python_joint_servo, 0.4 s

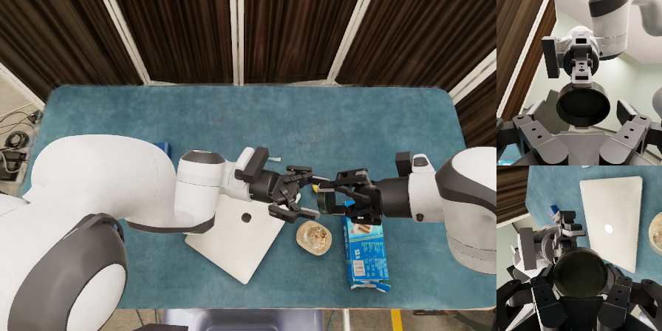R joints 34 -21 -49 -150 45 120 -54, 403 -179 260, 8 81 -58, -49 -48 -73, 60. L joints -5 32 -14 -125 -96 82 91, 407 -164 253, -24 -92 30, -88 34 34, 85. Camera 228 -14 878, 36 2 -93, 7 -100 1
right.servo_j([0.601, -0.367, -0.847, -2.622, 0.793, 2.086, -0.939])
right.gripper.move(0.060)
left.servo_j([-0.089, 0.562, -0.248, -2.186, -1.683, 1.430, 1.583])
left.gripper.move(0.085)

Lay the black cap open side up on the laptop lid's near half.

right.servo_j([0.604, -0.353, -0.846, -2.616, 0.806, 2.083, -0.949])
right.gripper.move(0.020)
left.servo_j([-0.089, 0.565, -0.246, -2.183, -1.677, 1.430, 1.563])
